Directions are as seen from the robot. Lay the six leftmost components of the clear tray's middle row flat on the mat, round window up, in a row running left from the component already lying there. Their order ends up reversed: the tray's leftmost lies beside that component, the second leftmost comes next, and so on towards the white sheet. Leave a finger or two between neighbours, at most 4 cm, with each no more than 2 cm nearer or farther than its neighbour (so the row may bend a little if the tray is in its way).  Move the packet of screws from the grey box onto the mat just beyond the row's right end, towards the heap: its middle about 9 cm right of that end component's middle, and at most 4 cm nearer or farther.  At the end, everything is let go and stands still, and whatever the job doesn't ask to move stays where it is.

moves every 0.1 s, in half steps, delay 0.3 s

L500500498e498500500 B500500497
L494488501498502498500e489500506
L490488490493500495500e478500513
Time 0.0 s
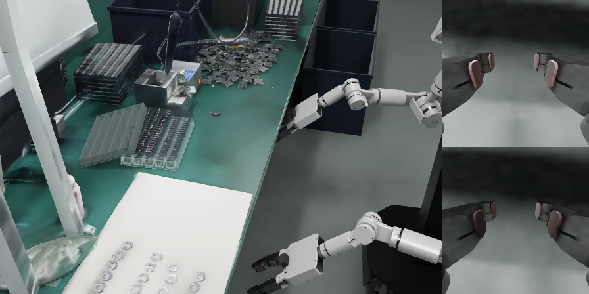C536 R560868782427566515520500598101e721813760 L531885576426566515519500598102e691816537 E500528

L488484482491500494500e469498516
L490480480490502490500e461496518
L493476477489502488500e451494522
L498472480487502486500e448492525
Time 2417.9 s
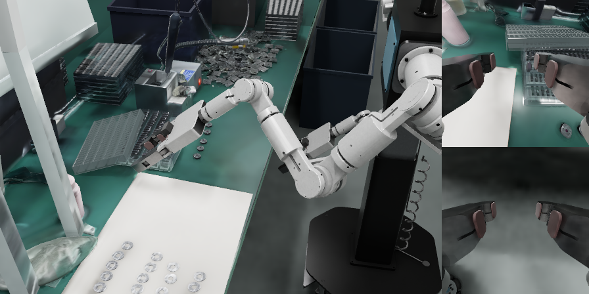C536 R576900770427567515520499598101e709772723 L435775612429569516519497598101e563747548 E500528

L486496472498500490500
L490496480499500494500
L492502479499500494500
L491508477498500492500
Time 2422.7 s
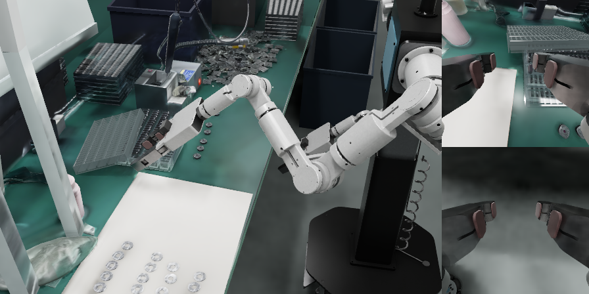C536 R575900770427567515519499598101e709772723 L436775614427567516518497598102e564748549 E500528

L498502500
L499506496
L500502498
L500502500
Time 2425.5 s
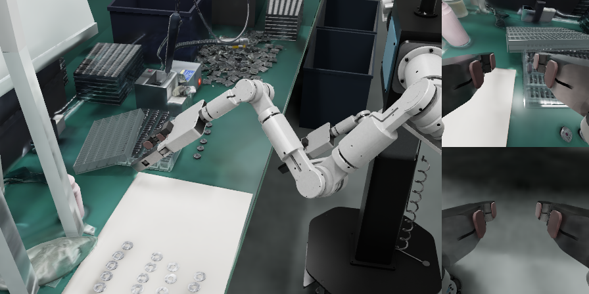C536 R575900770427567515519499598101e709772723 L436775614425565516519497598102e566750548 E500528

hold
hold
hold
hold
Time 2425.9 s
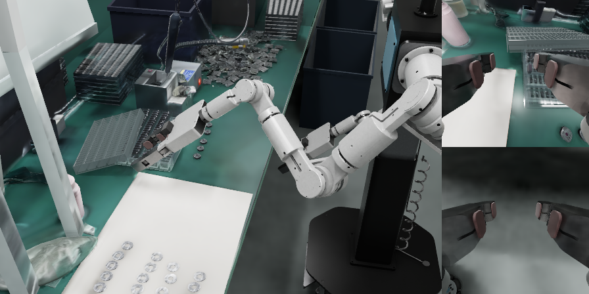C536 R575900770427567515519499598101e709772723 L436775614425565516519497598101e566750548 E500528

hold
hold
hold
hold
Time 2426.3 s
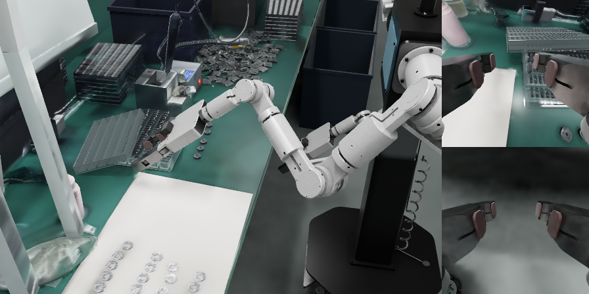C536 R575900770427567515519499598101e709772723 L436775614425565516519497598100e566750548 E500528

hold
hold
hold
hold
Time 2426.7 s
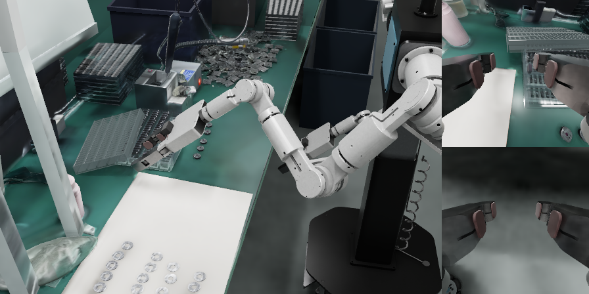C536 R575900770427567515519499598101e709772723 L436775614425565516519497598100e566750548 E500528

hold
hold
hold
hold
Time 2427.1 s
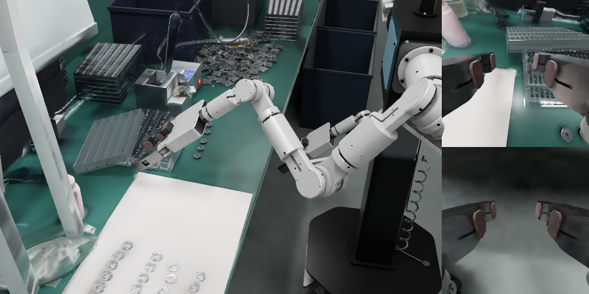C536 R575900770427567515519499598101e709772723 L436775614425565516519497598101e566750548 E500528

hold
hold
L501502496501500504500
L500504492502500510500
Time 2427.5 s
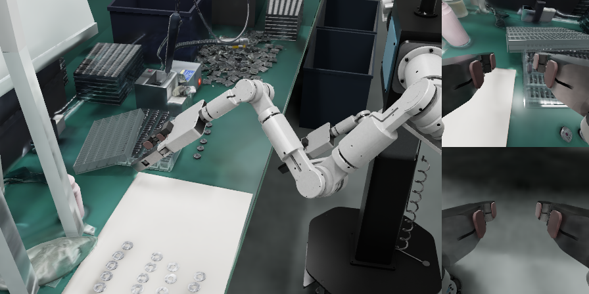C536 R575900770427567515519499598101e709772723 L436775614425565516519497598101e567751548 E500528

L503506493502500510500
L505508495
L501506496
L497504496
L498506498
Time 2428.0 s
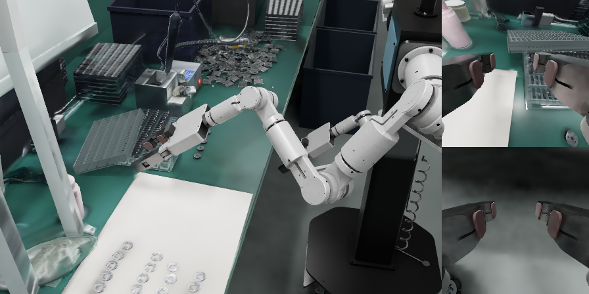C536 R576900770427567515519499598101e709772723 L436776613422560517519497598101e570755546 E500528

L500504498
L500504498
L498504498
L496504499
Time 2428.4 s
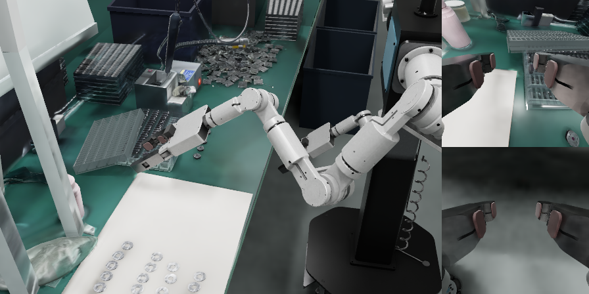C536 R576900770427567515519499598101e709772723 L436776613422560517519497598101e571755545 E500528

L496504501
L498504500
L500506500
L500506500
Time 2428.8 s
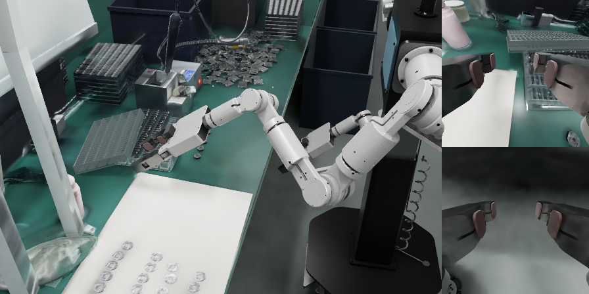C536 R576900770427567515519499598101e709772723 L435777614422560517519497598101e571755545 E500528

L500506500
L500504500
L500504500
hold
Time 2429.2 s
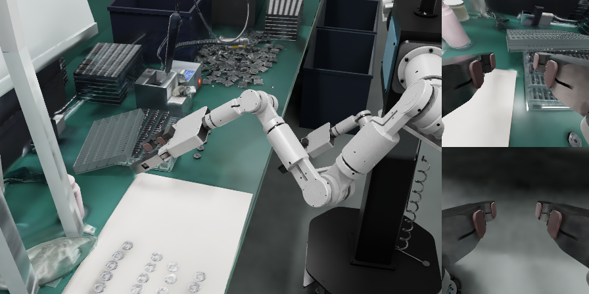C536 R576900770427567515519499598101e709772723 L435777614422559517519497598101e571755545 E500528

hold
hold
hold
L498502500
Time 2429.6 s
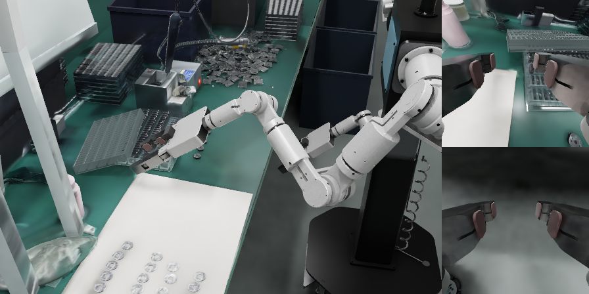C536 R576900770427567515519499598101e709772723 L435777614421559517519496598101e571756545 E500528

L498504500
L498502502
L496500501
L496502501
L496502501
L496502503
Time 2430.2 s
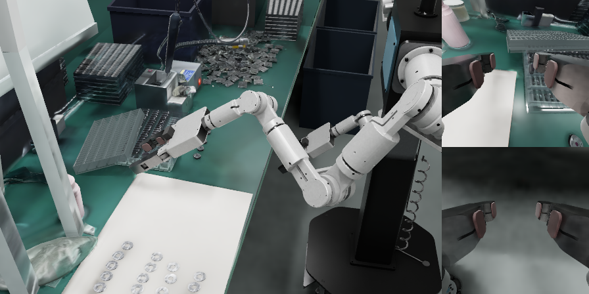C536 R576900770427567515519499598101e709772723 L434777614421559517519496598101e571755545 E500528

L496502501
L496502501
hold
L498502500
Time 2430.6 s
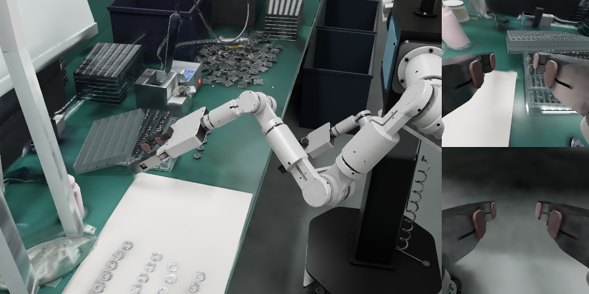C536 R576900770427567515519499598101e709772723 L433777614421559517519497598101e571755545 E500528

L496502501
hold
hold
hold
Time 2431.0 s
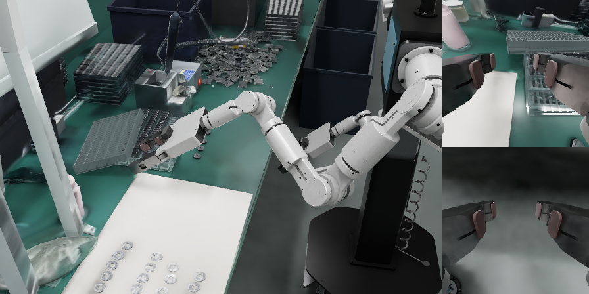C536 R576900770427567515519499598101e709772723 L433777614421559517519497598101e570755545 E500528

hold
L502500500
L504500501
L504500499
L504500499
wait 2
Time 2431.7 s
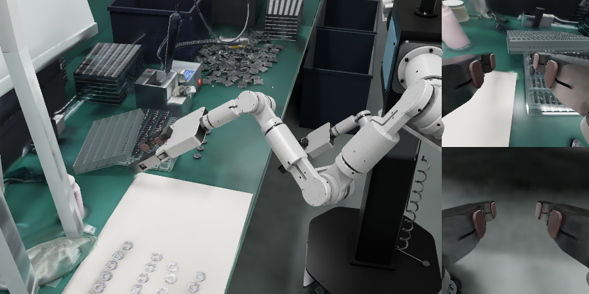C536 R576900770427567515519499598101e709772723 L433778614421559517519496598101e570755545 E500528

hold
hold
L498500500
L496500499
L496500499
L496502501
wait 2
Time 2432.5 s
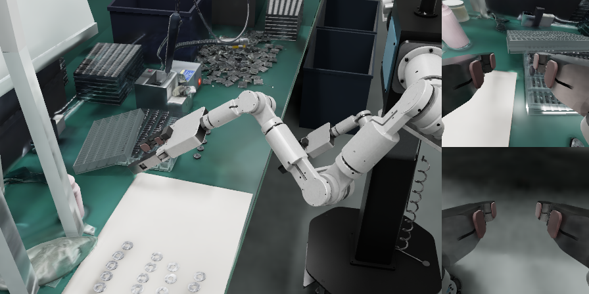C536 R576900770427567515519499598101e709772723 L433778614421559517519497598101e570755545 E500528

hold
hold
hold
L502500500
hold
L502498500
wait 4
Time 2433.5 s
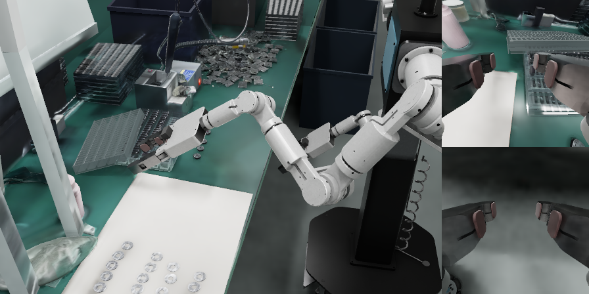C536 R576900770427567515519499598101e709772723 L433778614421559517519497598101e570755545 E500528

L500502500
L500504500
hold
L498502500
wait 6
L502500500
L504498501
hold
hold
hold
hold
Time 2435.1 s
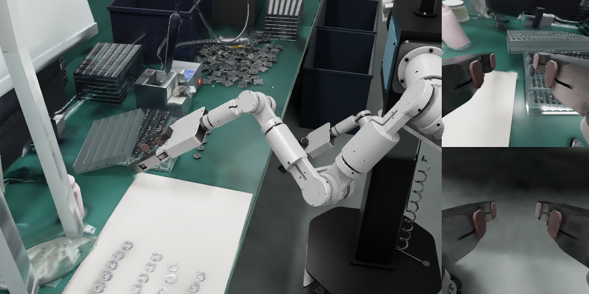C536 R576900770427567515519499598101e709772723 L433778614421559517519497598101e570755545 E500528

L500502498
L497502496
L496502499
L496502501
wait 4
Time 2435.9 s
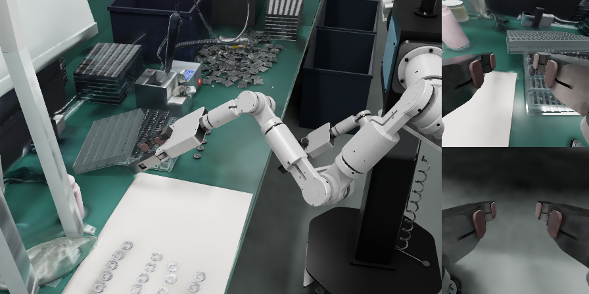C536 R576900770427567515519499598101e709772723 L433778614421559517519496598101e570755545 E500528

L502498500
L504498501
hold
L502498500
L504500499
L504500499
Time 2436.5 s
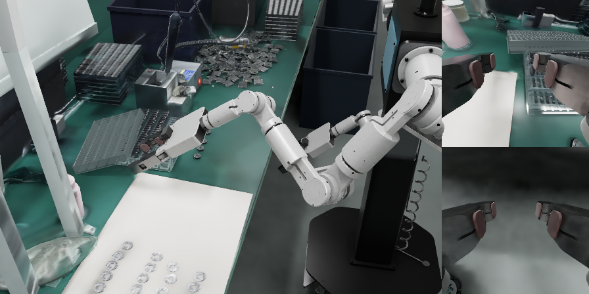C536 R576900770427567515519499598101e709772723 L433778614421559517519497598101e570755545 E500528

hold
hold
hold
hold
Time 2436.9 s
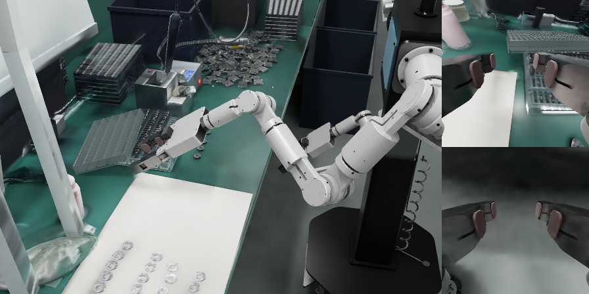C536 R576900770427567515520499598101e709772723 L434778614421559517519496598101e570755545 E500528

L498502502
L496502503
L496502503
L496502501
L496502501
L496502501
hold
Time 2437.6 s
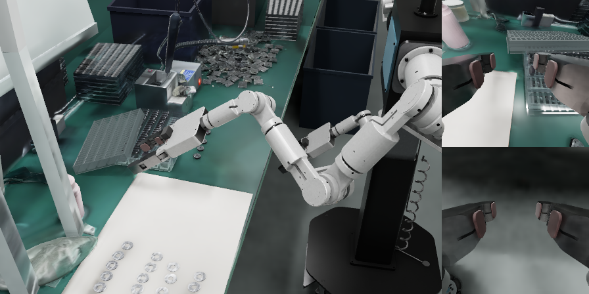C536 R576900770427567515519499598101e709772723 L433778614421559517519497598101e570755545 E500528

hold
hold
hold
L500500498
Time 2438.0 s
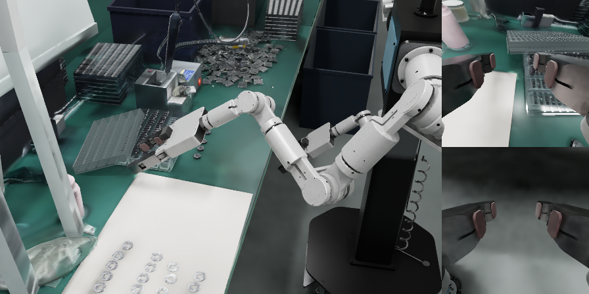C536 R576900770427567515519499598101e709772723 L433778614421559517519496598101e570755545 E500528

L502498498
hold
L502498500
L504500499
L504500499
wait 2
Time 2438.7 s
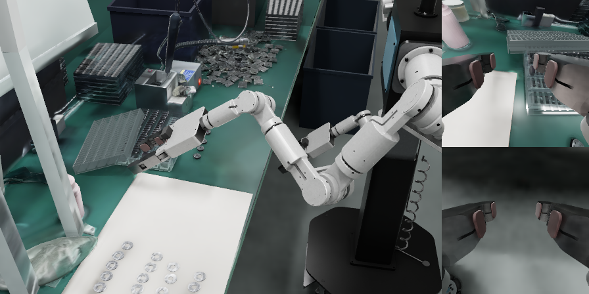C536 R576900770427567515519499598101e709772723 L433778614421559517519496598101e570755545 E500528

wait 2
L498500500
hold
L496500501
L494502501
L496502501
L496502501
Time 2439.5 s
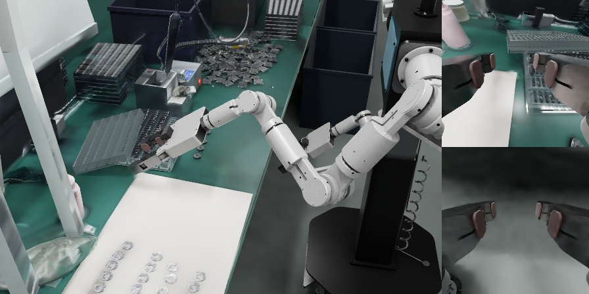C536 R576900770427567515519499598101e709772723 L433778614421559517519496598101e571755545 E500528

hold
hold
hold
hold
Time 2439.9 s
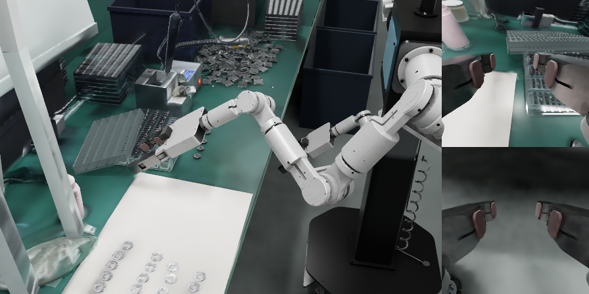C536 R576900770427567515519499598101e709772723 L433778614421559517519496598101e570755545 E500528

L502502500
L504500499
hold
L502500500
L504500499
L504500499
L502500502
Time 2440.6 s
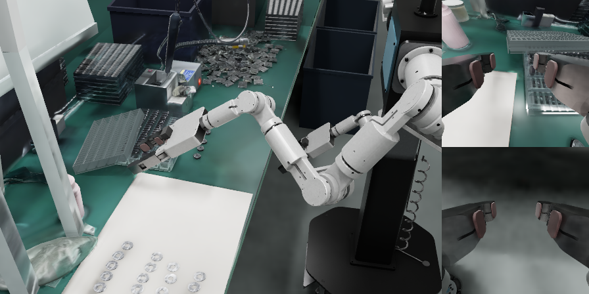C536 R576900770427567515519499598101e709772723 L433778614421559517519496598101e570755545 E500528

L502500500
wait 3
L498500500
L496500503
L496500503
L496502501
L496502499
L496502499
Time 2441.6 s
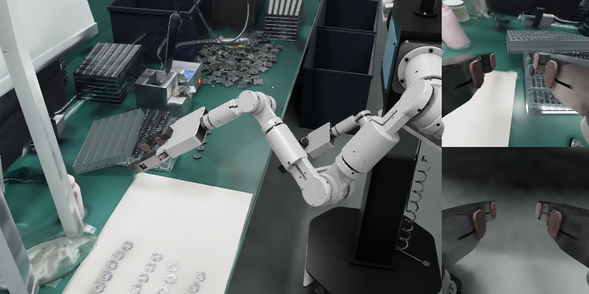C536 R576900770427567515519499598101e709772723 L433778614421559517519496598101e570755545 E500528

hold
hold
hold
hold
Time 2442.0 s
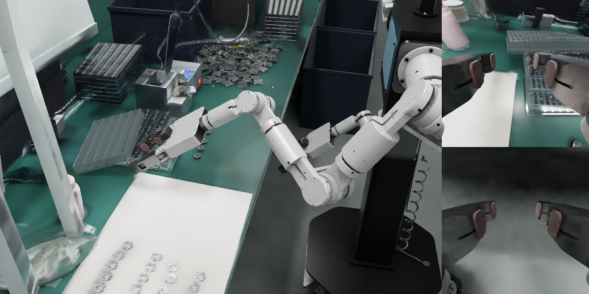C536 R576900770427567515519499598101e709772723 L433778614421559517519496598101e570755545 E500528

L502500500
hold
L502500500
L504498499
L504498499
L504500499
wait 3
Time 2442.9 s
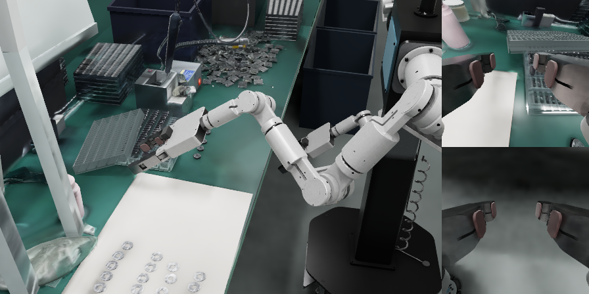C536 R576900770427567515519499598101e709772723 L433778614421559517518496598101e570755545 E500528

hold
L500500500
L498502498
L498502498
L496502501
L496502501
L496502501
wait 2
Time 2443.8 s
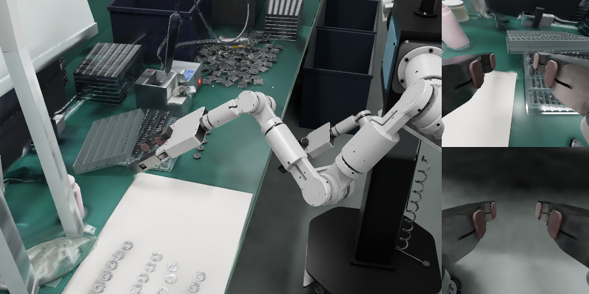C536 R576900770427567515519499598101e709772723 L433778614421559517519496598101e570755545 E500528

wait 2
L502498500
L504498499
L504498499
hold
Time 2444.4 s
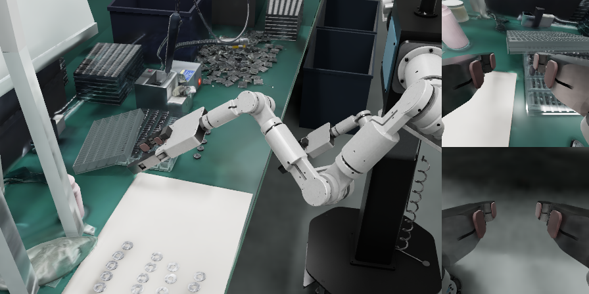C536 R576900770427567515519499598101e709772723 L433778614421559517519496598101e570755545 E500528

L502496500
L502492500
L502490500
L502488500
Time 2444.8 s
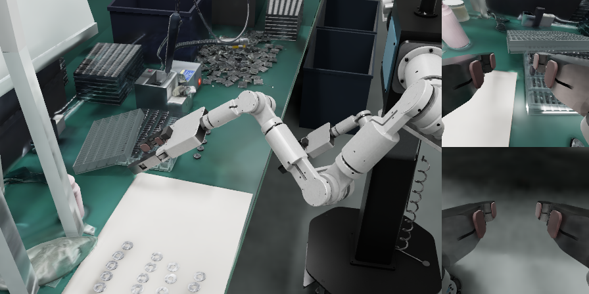C536 R576900770427567515519499598101e709772723 L433778614421559517518496598101e570755545 E500528

L504488499
L504488499
L502492500
hold
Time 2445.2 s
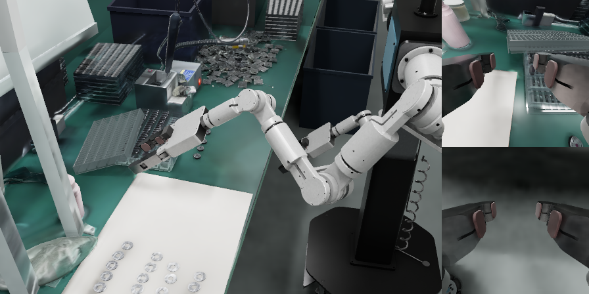C536 R576900771427567515520499598101e710772723 L434777614422560517519497598101e570755546 E500528

hold
hold
L502494498495498505500
L505492493489498508500
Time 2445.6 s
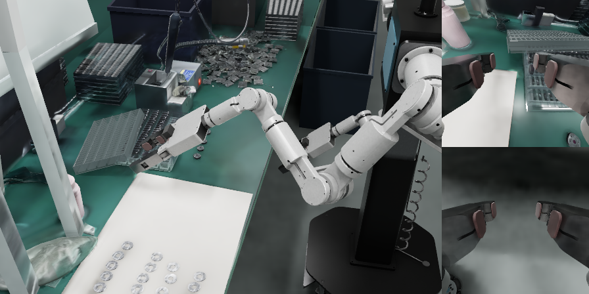C536 R576900771427567515520499598101e710772723 L435776614422560517519497598101e570755546 E500528

L504496497493500504500
hold
hold
hold
hold
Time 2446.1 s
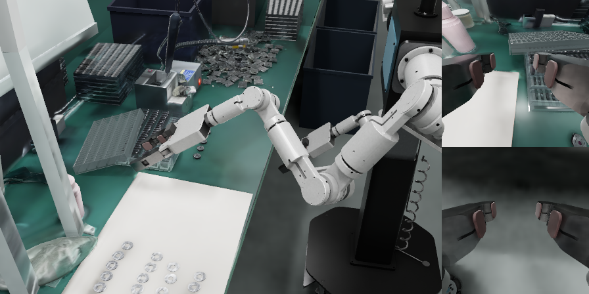C536 R576900771427567515520499598101e710772723 L435775613420558513518503598101e570755546 E500528

L504502499498500502500
L506500499495500505500
L504502499495500503500
L502506500
L500504498
L498504498
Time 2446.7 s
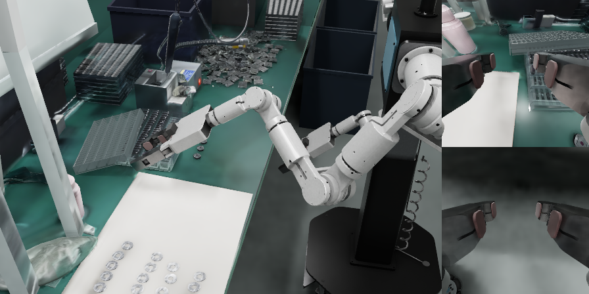C536 R576900771427567515520499598101e710772723 L436774613418556512519506598101e571756546 E500528

L496504501
L496506501
L498506498
L498502500
hold
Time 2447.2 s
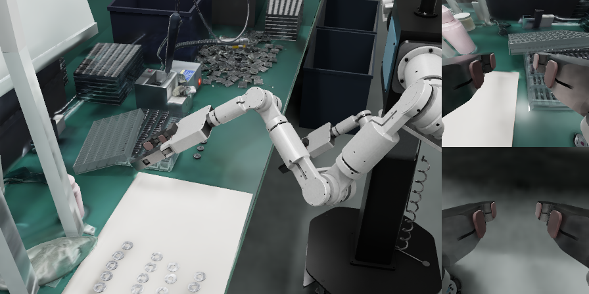C536 R576900771427567515520499598101e710772723 L436775614418556512519506598101e571756546 E500528

hold
hold
hold
L499500496
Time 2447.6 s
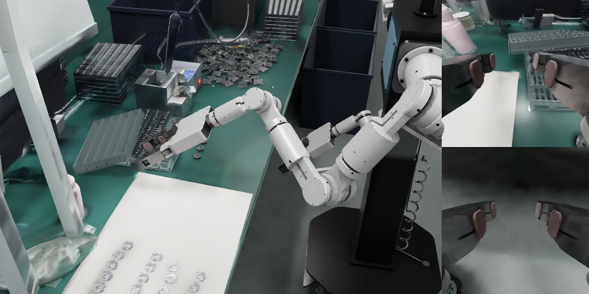C536 R576900771427567515520499598101e710772723 L435775614418556512519506598101e571756546 E500528

L499500494
L499500496
hold
L499502496
L499502494
L499502496
L500504500
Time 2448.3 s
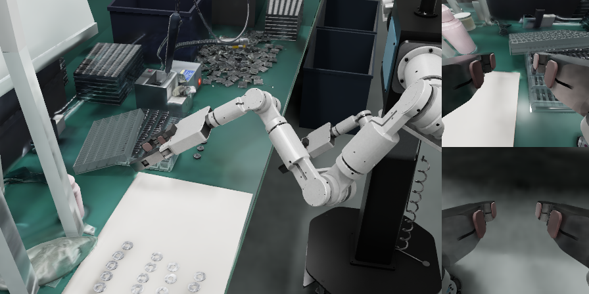C536 R576900771427567515520499598101e710772723 L435775612418556512518506598101e571756546 E500528

L500506500
L500506500
L500506500
L500506500
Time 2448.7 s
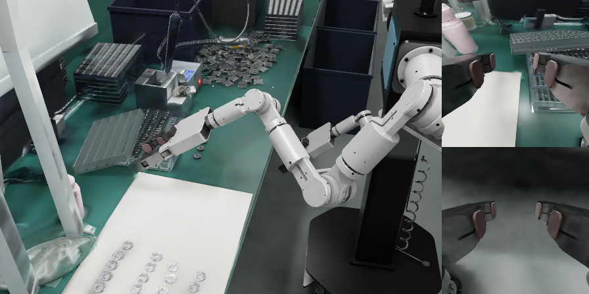C536 R576900771427567515520499598101e710772723 L435776612418556512518506598101e571756545 E500528

L500504500
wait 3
L498502500
L496504501
L496504501
L496502501
L496502503
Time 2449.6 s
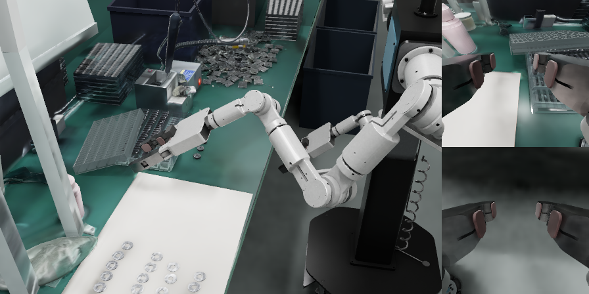C536 R576900771427567515520499598101e710772723 L434776612418556512518505598101e571756545 E500528

hold
hold
hold
hold
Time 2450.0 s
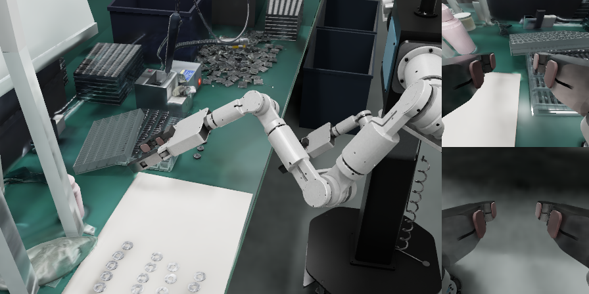C536 R576900771427567515520499598101e710772723 L433776612418556512518505598101e571756545 E500528

hold
L498500500
L496500503
L496502503
L496502503
hold
L496500501
hold
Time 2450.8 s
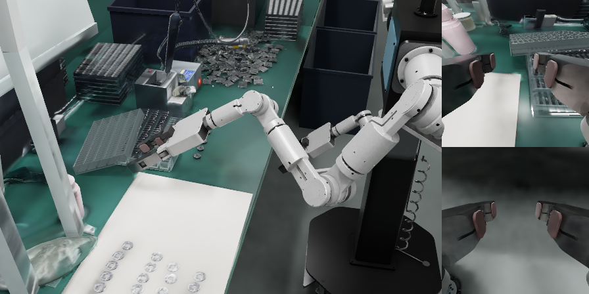C536 R576900771427567515520499598101e710772723 L433776613418556512518506598101e571756545 E500528

hold
hold
hold
L502500500
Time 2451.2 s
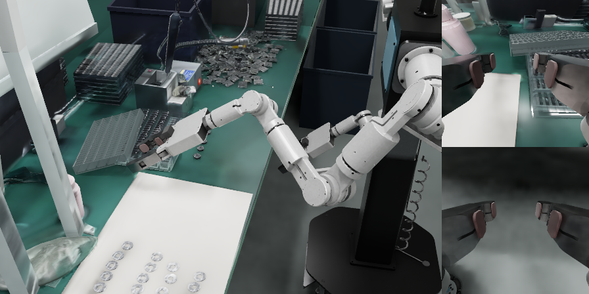C536 R576900770427567515519499598101e709772723 L433776613418556512518506598101e571755545 E500528

L504502499
L504500499
L504500499
L504500499
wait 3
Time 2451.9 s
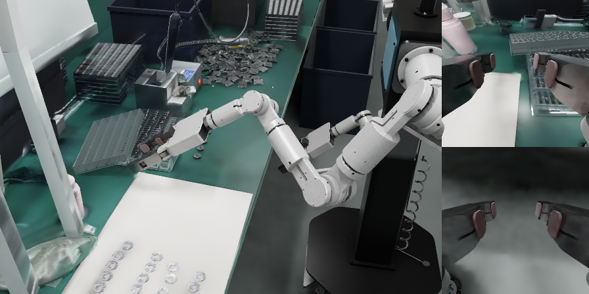C536 R576900770427567515519499598101e709772723 L433776612418556512518505598101e571756545 E500528

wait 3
L498500500
L496500503
hold
L496500501
L496502501
hold
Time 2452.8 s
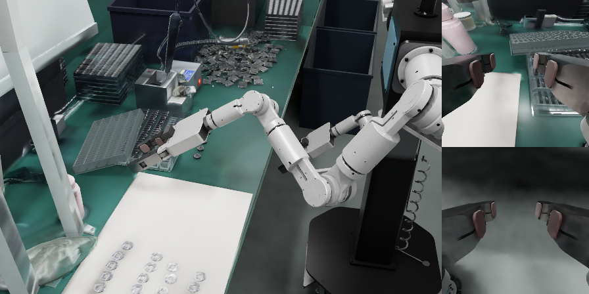C536 R576900770427567515519499598101e709772723 L433776612418556512518505598101e571756545 E500528

hold
hold
hold
L500500500
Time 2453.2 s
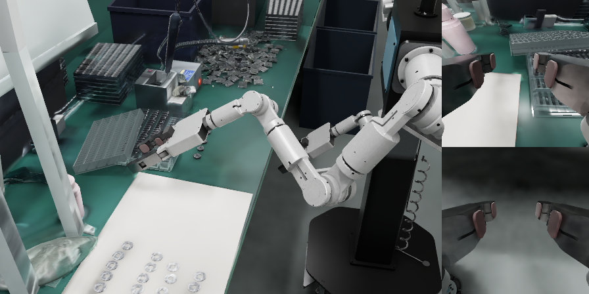C536 R576900770427567515519499598101e709772723 L433776612418556512518505598101e571756545 E500528

L502500498
L502500498
L504500499
hold
L502500500
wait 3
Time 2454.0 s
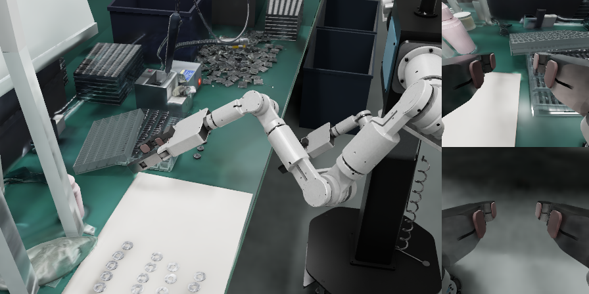C536 R576900770427567515519499598101e709772723 L433776612418556512518505598101e571756545 E500528

hold
hold
L498502500
hold
L496500503
L496502503
L496502501
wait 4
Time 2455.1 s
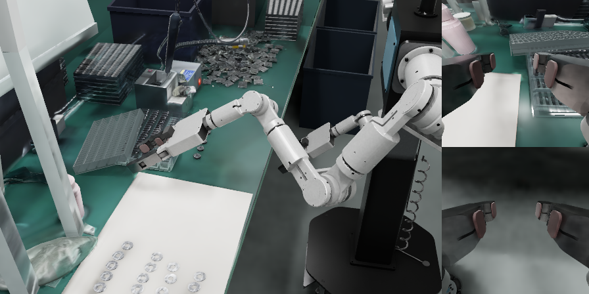C536 R576900770427567515519499598101e709772723 L433776612418556512518506598101e571756545 E500528

L502502500
L502500500
L502500500
L504500499
hold
L502500500
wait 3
